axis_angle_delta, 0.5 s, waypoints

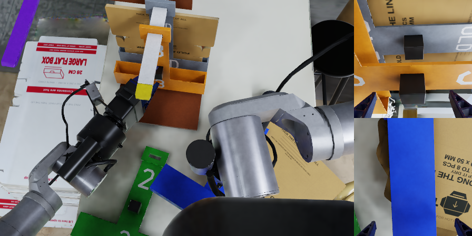R 274 -63 182, 17 -10 -98, -51 -86 0, 84. L 511 102 139, 85 -53 -4, 4 -1 100, 79. Camera 121 38 891, 36 1 -93, 3 -100 0

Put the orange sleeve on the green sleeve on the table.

right position: 0.0 0.0 0.0; gripper: 8.5
left position: 0.8 -0.4 0.0; rotation: -0.47 -0.01 0.88 0.3; gripper: 8.0
